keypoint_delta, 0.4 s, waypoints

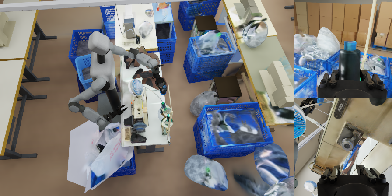R -253 2035 937, 81 1 58, 27 88 -39, 42. L 139 1731 962, 39 26 -88, -90 -8 -42, 51. Camera 2148, -1 89 45, 100 1 0

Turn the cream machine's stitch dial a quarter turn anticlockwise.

R500508495524452445500484511 L500501500537501518463496483
